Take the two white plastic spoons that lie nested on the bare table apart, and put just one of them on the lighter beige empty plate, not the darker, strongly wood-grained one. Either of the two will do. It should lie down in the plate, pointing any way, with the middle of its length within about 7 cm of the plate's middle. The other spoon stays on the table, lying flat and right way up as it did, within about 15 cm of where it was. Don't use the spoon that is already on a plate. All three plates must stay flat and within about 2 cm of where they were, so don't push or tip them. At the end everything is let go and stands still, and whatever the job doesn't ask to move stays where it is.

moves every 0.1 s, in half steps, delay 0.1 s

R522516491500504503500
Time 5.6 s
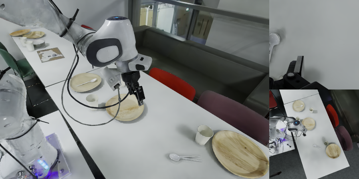C539 R508618374521598498457512590088e395506332

R546532480502508504500
R553534479502508504500
R570542476502510504500
R580548474503510506500
R588552474503510506500
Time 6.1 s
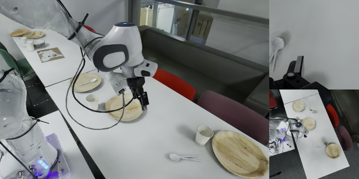C539 R513623371519598497461510592088e402506335

R594556471503510506500
R598558469503510506500
R598558469503510506500
R598556469503510506500
R598556469503510506500
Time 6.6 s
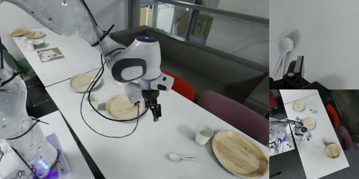C539 R526632365514599497469507595088e419508341

R597556468503510506500
R597556468503510506500
R597558468503510506500
R595558469503510506500
R594558468502508507500
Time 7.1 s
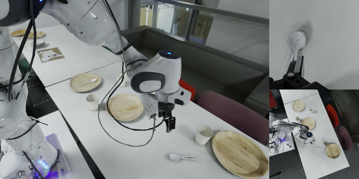C539 R541642359510600498476504597088e436515347

R594558468502508507500
R591556468503510508500
R590556469503510511500
R588556471503510511500
R584552475504508510500
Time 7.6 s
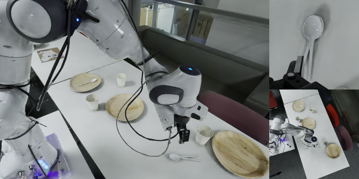C539 R556653353506600498484503599088e451524349

R566540483504506507500
R558536489504504507500
R549528492504504507500
R545524493504504507500
R539520493506504506500
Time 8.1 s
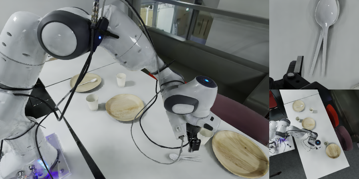C539 R566660348503600497489503599088e462534350

R534518496506502506500
R528516496506502506500
R524512498504502504500
R523512499504502504500
R520510500504502504500
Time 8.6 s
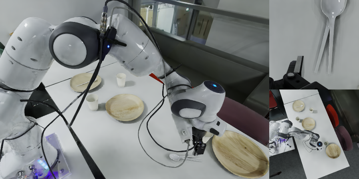C539 R571663346502600498490502600088e466540349

R520510500504502504500
R516508501504502504500
R510504501504502504500
R506502503506502503500
R504500504506502503500
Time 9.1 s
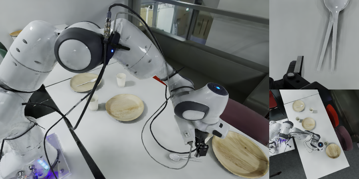C539 R574665346501600498491503600088e468542349

R503498506506502503500
R503498506
hold
hold
hold
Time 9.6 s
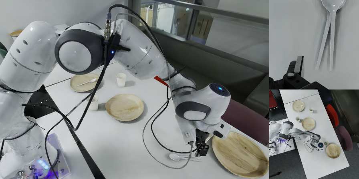C539 R574664346500600500492500600088e469543348

hold
hold
hold
hold
hold
R508516500500498500460
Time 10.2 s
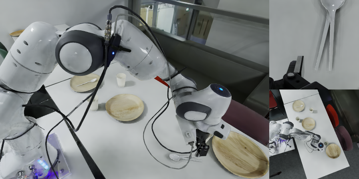C539 R574665346500600500492500600088e469544348

R518532501500498500460
R530548501500498500460
R535558501500498500460
R530546501500498500460
R530542501499498499460
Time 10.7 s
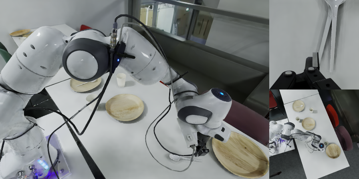C539 R577671347499600500491500600051e472548348

R531536502499498499468
R530532504499498499477
R523522502500500500487
R517522500
R514518500
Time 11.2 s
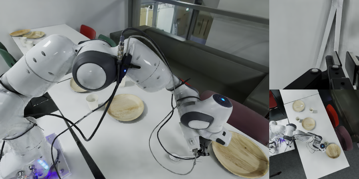C539 R581677347499600500490500599015e475555348

R513518501
R511520503
R510520501
R510520501
R508516500
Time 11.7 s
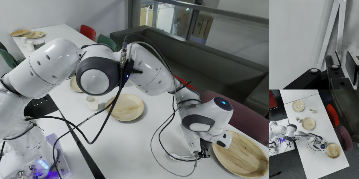C539 R582680347499600500490500599015e477559347

R507510501
R506504503
R504500501
hold
hold
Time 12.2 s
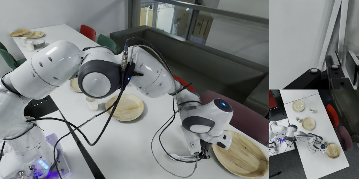C539 R583682347499600500490500599015e478561347

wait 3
R499506501
R499510501
R499512501
R501512501
R503510500
R504508498
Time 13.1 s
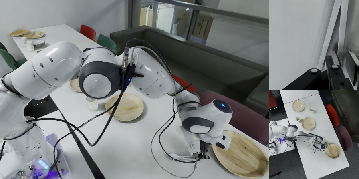C539 R582684347499600500489500599015e478562347

R504506498
R506504500
R504504501
R504504501
R503504500
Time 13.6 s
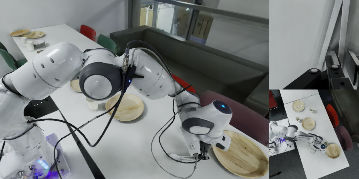C539 R583684347498600500490500599015e478563347

R503504500
R503504500
R503504500
R503504500
R503504500
R503504500
R503504500
R503504500
R503504500
R503504500
R500504500
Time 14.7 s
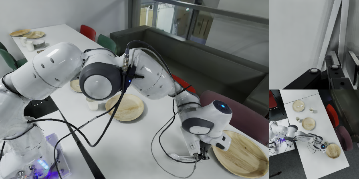C539 R583684347499600500490500600015e478563347

R500504500
R500504500
R499504499
R499504499
R499502499
hold
R499502499499498499485
R499502499499498499485
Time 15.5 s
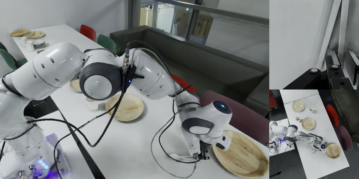C539 R583684347499600500490500600013e478563347

R497502500500498500488
R493500502499498501495
R493500502499498501495
R493500502499498501495
R493500502
R493500502
R493500502
R493500502
R493492502
R493484502
R493468502
R493452502
R493424502
R493398502
R490406499
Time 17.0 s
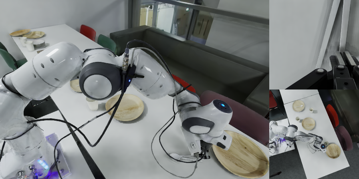C539 R585682348501600500490500600005e478562347

R480424498
R473448494499500507495
R470464494499500507495
R472468492497500509495
R474466495499500507495
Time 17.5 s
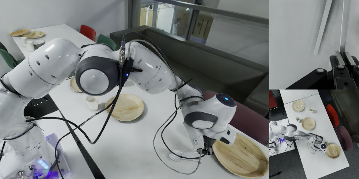C539 R586676348502600501490499599005e477558347

R480466495497500506495
R486472495
R490486496
R494498497
R499506499
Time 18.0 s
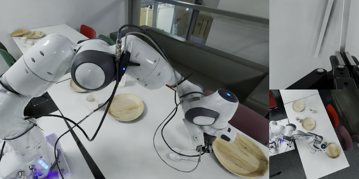C539 R583671347500600500490500599005e475554347

R503508500
R506506500
R508504500
R508504500
R508504500
R508504500
R508504500
R508504500
R488496522
R467488543
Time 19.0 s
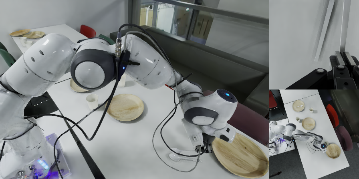C539 R582671347499600500490500600005e475553348

R462484546
R442478555
R429472557
R419468559
R429470543
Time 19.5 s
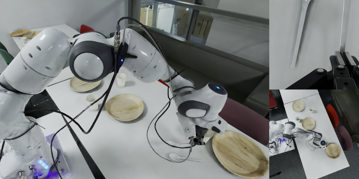C539 R577671357499600499490501599005e472550352

R426474543
R422478547
R415480554
R429482543
R428482547
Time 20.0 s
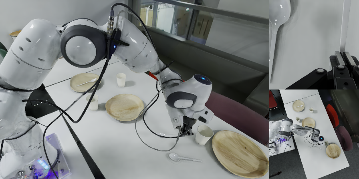C539 R566669368499600499490501599005e466542356

R423484549
R416486556
R430486544
R429484548
R428484550
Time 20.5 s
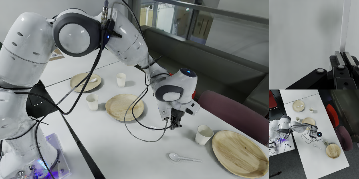C539 R556668378499600499490501599005e460536360

R421484557
R432486546
R429486548
R426486551
R421486560
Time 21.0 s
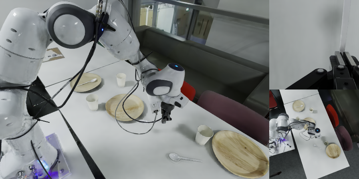C539 R546668388499600498490502599005e455532363

R433486547
R432484548
R429486548
R424486557
R436486544
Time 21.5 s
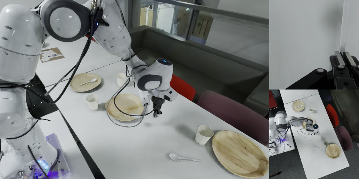C539 R535668399499600498490502599005e450529366

R433486547
R432486548
R424486557
R436486544
R435488545
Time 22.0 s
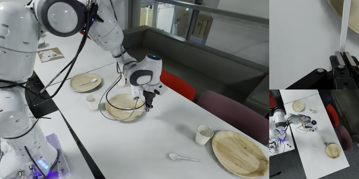C539 R525668410499600498490502599005e446527369

R433490547
R426490554
R437490543
R437502543
R439514541
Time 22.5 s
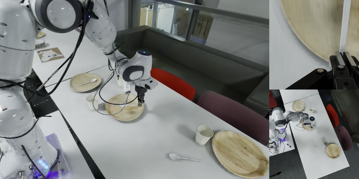C539 R514669420499600498490502599005e441526372

R439522544
R451518534
R461526526
R472530518
R478534515
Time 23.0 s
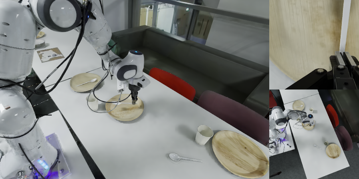C539 R505672428499600499490501599005e439527375

R479532513
R483524512
R489520509
R493518507
R494518506
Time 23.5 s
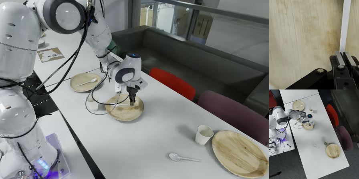C539 R503677429499600498490502599005e441529378

R496518504
R497518506
R496516507
R497512509
R497506509
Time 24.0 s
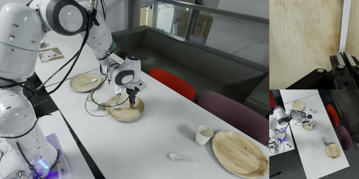C539 R502680429499600498490502599005e441531379

R499502510
R500500508
R499500507
R499502507
R497502506
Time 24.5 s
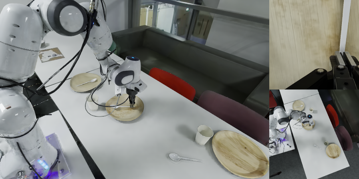C539 R503681429500600498490502599005e442531379

hold
hold
hold
hold
hold
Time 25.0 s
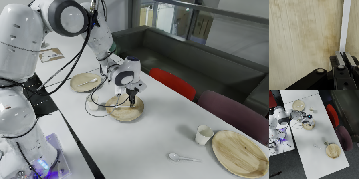C539 R502681430500600499490501600005e442531379

hold
hold
R499498499500498500517
R499498499500498500517
R499496499500498500519
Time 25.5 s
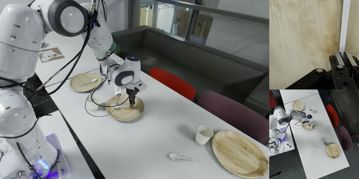C539 R502681430500600499490501600011e442531379

R499492499500498500511
R499478499500498500513
R499462499500498500510
R499432499500498500525
R496404496500498500518
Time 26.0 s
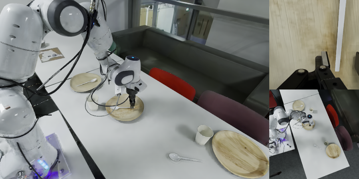C539 R503680431500600500490500600037e441530378

R490382490497498503534
R485368483496498504525
R485374478494498503532
R485386475494498503523
R484424474494500503514
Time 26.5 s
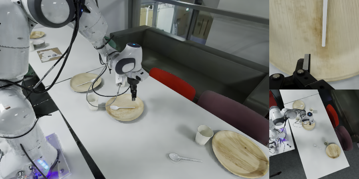C539 R504661433501600503490498599078e435522372

R482456475493500502505
R484482476493500502500
R488492478492500503500
R488494480493500502500
R491492483493500502500
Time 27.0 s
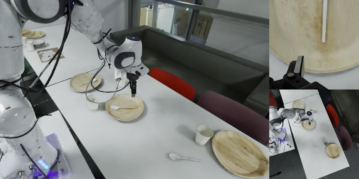C539 R503655432500600502489498599087e432519368

R493490487
R494490492
R496492496
R497496497
hold
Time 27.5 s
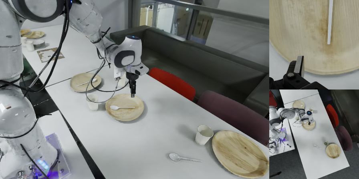C539 R502653430500600500490500599087e431518367

hold
hold
hold
hold
hold
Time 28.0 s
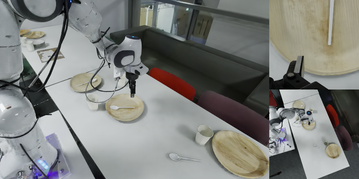C539 R502653430500600500490500599087e431518367

hold
hold
hold
hold
hold
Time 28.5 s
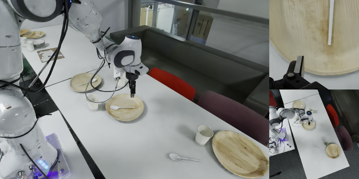C539 R502653430500600500490500599087e431518367

hold
hold
hold
hold
hold
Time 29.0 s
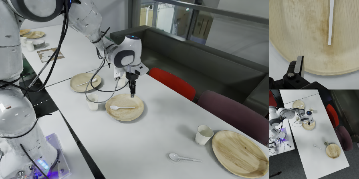C539 R502653430500600500490500599087e431518367

done
